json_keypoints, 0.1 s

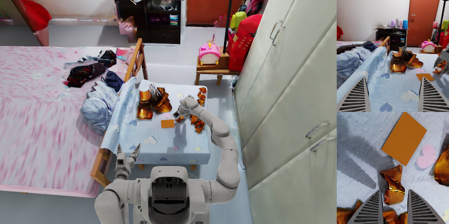R 681 -89 39, 28 5 -96, 77 59 25, 59. L 343 258 242, 94 -1 -35, 0 -100 2, 119. Camera -170 -17 1381, 56 3 -83, 1 -100 -2
{"right": {"points": [647.8, -94.1, 154.1, 650.7, -112.1, 29.0, 711.5, -65.0, 48.8]}, "left": {"points": [230.9, 258.6, 284.2, 343.2, 188.2, 243.3, 343.3, 327.1, 240.6]}}

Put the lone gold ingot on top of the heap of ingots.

{"right": {"points": [648.0, -93.1, 146.2, 650.2, -112.2, 21.0, 711.9, -63.5, 41.0]}}
